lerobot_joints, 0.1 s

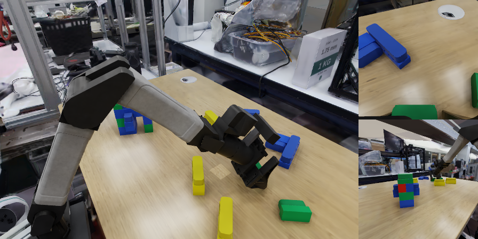R joints -8 122 77 6 6 4, 529 -90 16, 75 -21 -62, -27 -96 0, 74. Camera 161 -406 514, 34 76 -55, 90 -43 -5
{"j1.pos": -8.1, "j2.pos": 121.7, "j3.pos": 76.6, "j4.pos": 6.1, "j5.pos": 5.8, "j6.pos": 4.3, "grip.pos": 100}

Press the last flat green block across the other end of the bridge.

{"j1.pos": -7.9, "j2.pos": 121.0, "j3.pos": 75.9, "j4.pos": 7.0, "j5.pos": 6.0, "j6.pos": 4.7, "grip.pos": 100}
